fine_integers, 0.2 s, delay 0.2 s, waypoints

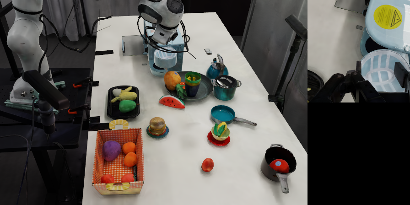R 581 94 245, -10 59 -80, 96 27 7, 56. Camera 458 -1207 962, 5 77 -64, 100 -7 0
58092,9368,24467,-15570,-20986,-6007,5612

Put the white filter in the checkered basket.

60327,7589,24659,-15720,-20890,-5386,5565
